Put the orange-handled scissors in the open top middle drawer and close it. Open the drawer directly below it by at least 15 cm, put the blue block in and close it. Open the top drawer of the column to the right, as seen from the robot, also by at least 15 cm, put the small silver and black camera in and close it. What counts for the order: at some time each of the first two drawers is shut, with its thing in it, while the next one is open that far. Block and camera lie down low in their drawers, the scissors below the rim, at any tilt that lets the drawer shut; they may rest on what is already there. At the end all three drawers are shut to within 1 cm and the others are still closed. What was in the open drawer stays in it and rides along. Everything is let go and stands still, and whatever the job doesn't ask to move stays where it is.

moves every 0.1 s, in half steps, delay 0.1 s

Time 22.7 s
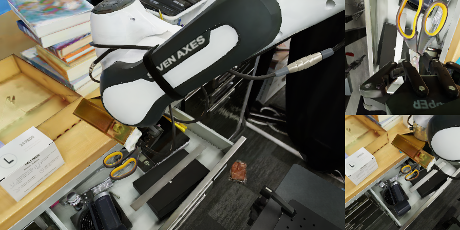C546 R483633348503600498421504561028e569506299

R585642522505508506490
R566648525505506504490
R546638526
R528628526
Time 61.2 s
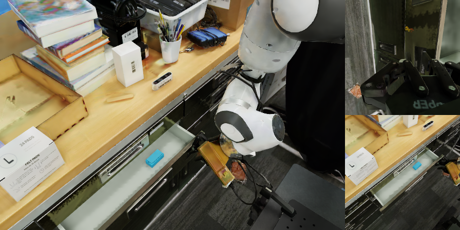C546 R517696387443576531443436552025e559536343

R405516594536496539500
R417516583529496531500
R425514577521498525500
R436512565514498515500
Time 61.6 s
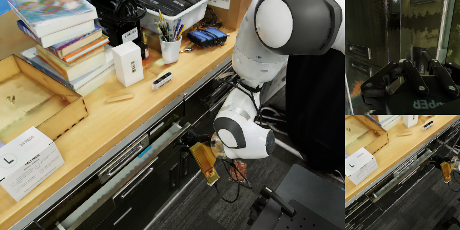C546 R505697398430559541456420540025e557544348

R446512557509500509500
R453510548505500506500
R456510540e493530513
R466510530e497526510
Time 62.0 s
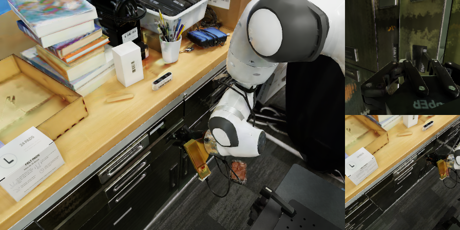C546 R499697404428554543459416536025e556549349

R474510523
R490510507
R500500500500500500500
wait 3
R512500501
R523500502
R554498507
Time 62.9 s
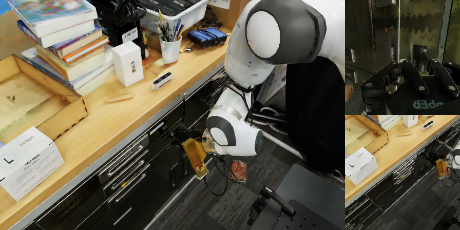C546 R498697405427553544459416535025e556550350

R583496511
R613480538506506499500
R634462564508514499500
R636442591512522497500
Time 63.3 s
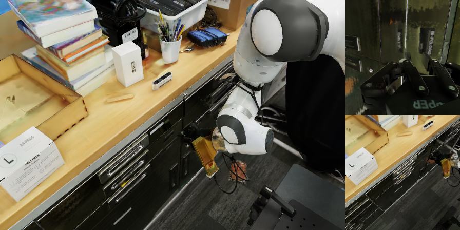C546 R510698410430554547458416536025e559549351

R632428608515524496500
R624422615516528495500
R624422619517530493500
R623428621517532490500
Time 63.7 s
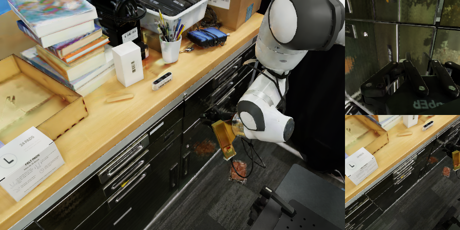C546 R531690427440552560461415535025e566545352

R625434625515532489500
R619440626514530488500
R615446628513528489500
R587466619509522491500
